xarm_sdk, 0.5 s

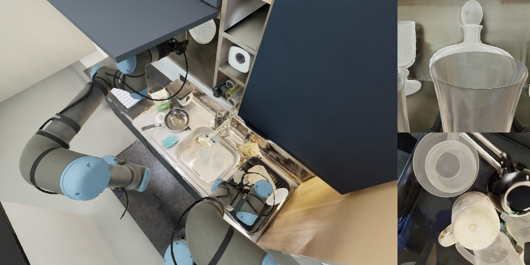R 430 -335 172, 0 0 -100, 89 46 0, 88. L 592 335 757, 96 13 -25, 13 -99 0, 61. Camera 114 -256 1300, 33 33 -88, 71 -70 0
right.set_servo_cartesian([430.4, -335.3, 172.1, -180.0, 0.0, 117.1])
right.set_gripper_position(850)
left.set_servo_cartesian([592.1, 334.8, 756.8, -179.6, -75.3, 7.4])
left.set_gripper_position(596)

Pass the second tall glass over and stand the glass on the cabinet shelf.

right.set_servo_cartesian([430.6, -333.9, 151.4, -180.0, 0.0, 117.2])
left.set_servo_cartesian([591.5, 334.8, 746.0, -179.6, -75.3, 7.4])
left.set_gripper_position(207)
